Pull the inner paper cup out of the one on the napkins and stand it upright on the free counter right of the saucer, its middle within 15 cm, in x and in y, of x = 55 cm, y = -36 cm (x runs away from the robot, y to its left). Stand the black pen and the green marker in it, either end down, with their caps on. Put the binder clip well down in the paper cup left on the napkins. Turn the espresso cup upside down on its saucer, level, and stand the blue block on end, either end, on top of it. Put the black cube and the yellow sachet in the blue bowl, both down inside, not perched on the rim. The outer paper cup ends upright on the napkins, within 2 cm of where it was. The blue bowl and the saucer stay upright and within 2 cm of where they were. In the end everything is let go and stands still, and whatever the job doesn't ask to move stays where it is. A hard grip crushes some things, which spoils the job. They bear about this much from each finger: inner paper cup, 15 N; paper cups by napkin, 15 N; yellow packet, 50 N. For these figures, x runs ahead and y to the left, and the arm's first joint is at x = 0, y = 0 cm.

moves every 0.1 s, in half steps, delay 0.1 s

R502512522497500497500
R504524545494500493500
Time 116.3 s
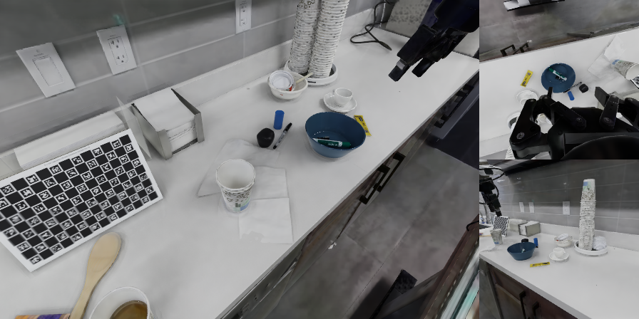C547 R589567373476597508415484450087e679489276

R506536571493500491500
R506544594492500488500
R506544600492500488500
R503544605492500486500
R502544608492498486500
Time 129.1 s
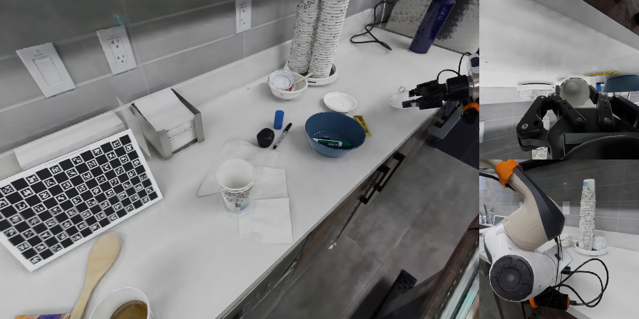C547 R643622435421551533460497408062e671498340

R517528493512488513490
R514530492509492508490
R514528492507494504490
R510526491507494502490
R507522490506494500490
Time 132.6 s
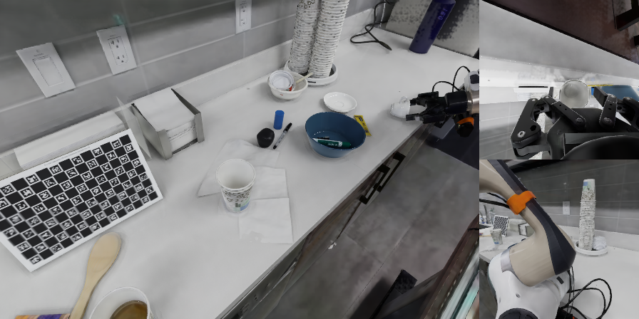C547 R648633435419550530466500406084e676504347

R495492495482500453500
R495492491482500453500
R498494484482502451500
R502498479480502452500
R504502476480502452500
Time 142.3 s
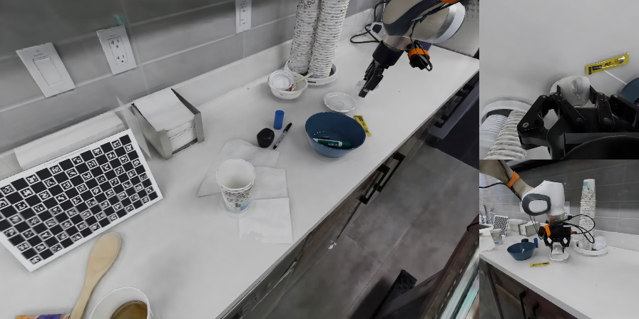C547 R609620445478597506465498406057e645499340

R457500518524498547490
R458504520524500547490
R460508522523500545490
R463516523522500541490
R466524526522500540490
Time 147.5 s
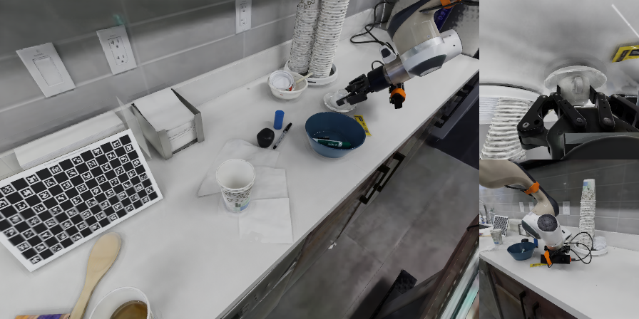C547 R594631450434571524466500406059e652506351

R500502500500500500507
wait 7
R504482499
R512462497
R508432485499500498500
R504408472497500497500
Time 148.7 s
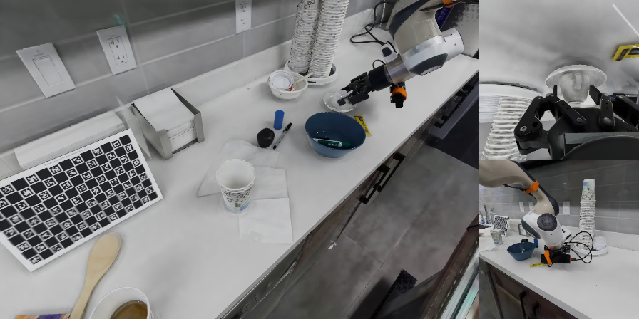C547 R594629450434571525465501406069e652505349

R482404443493498491500
R460408420492496488500
R446432405492496486500
R443456402491498482500
R449476408493498481500
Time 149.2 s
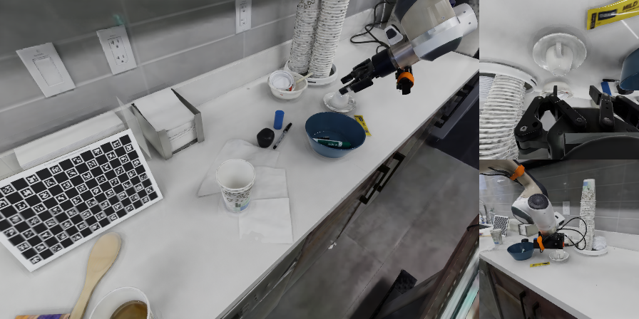C547 R588614442436573523466500406069e650496338

R451490414492500479500
R450496419495500481500
R448498421495500481500
R446496422496500480500
R447494424496500480500
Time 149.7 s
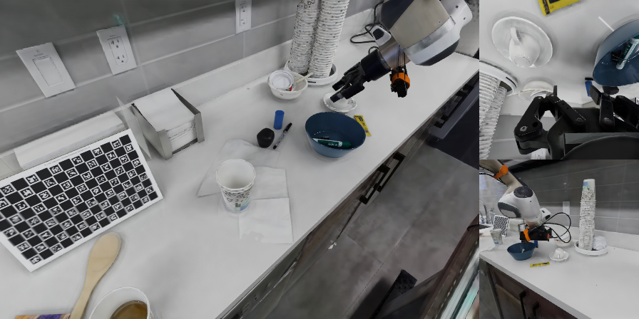C547 R575612425444581519466499406069e646492328

R446492426497500482500
R446490426497500482500
R444486427497500482500
R444484427497500482500
R444482427498500484500
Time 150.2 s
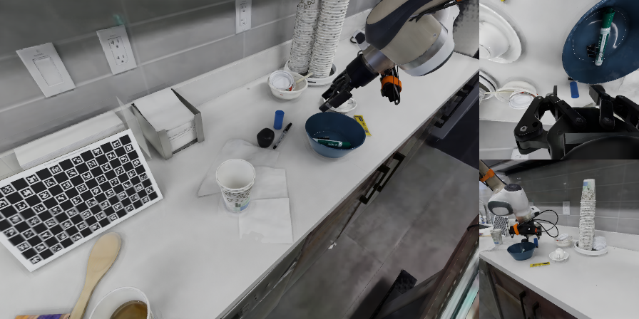C547 R565611413452586516467499406069e644490322

R444480427498502484500
R444480429498502484500
R445480430499502484500
R442480429498502484500
R444480429498500484500
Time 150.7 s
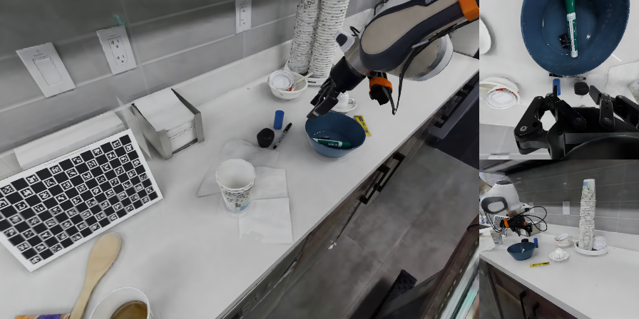C547 R553608399460591514466499406069e643489316

R444482429495500483500
R444480429495500483500
R443478431493500483500
R439476432493500483500
R435476433493500481500
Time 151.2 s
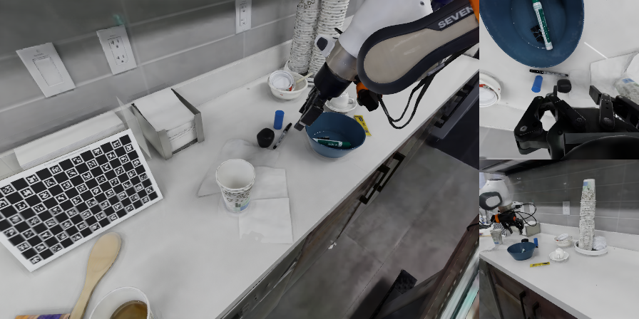C547 R542606385467594511466500406069e641488313

R436478437495500481500
R434478438495500481500
R431482441495500481500
R430486443495500481500
R428488444496502480500
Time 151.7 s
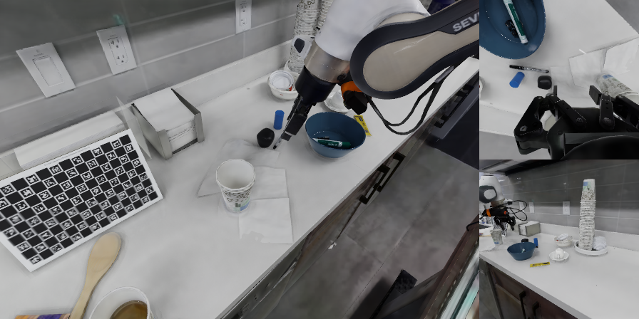C547 R530601368477597507467499406069e638489311

R426490444496502480500
R426490446496502480500
R424490447495500481500
R423488449496500480500
R423488449497502482500
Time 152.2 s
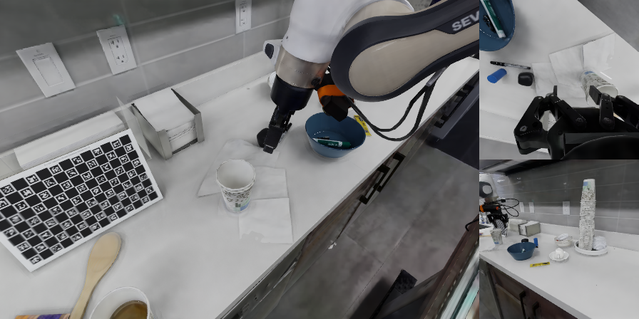C547 R519598356485599504467499406069e633491312

R424490451497502482500
R429492456497502482500
R438494466498502484500
R446496478500502485500
R459498493501502487500
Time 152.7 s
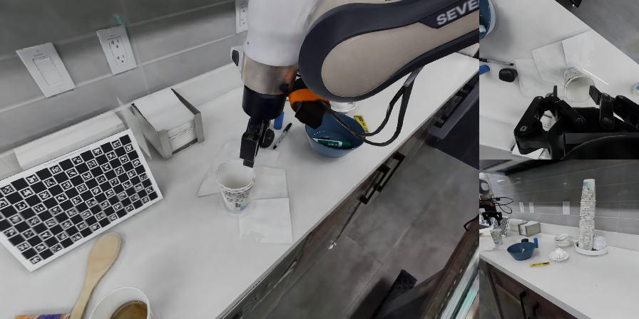C547 R509595343493600500467498406069e625494314

R466498497501502489500
R471498500502502491500
R473498501502502491500
R475500501504502491500
R478500502504502491500
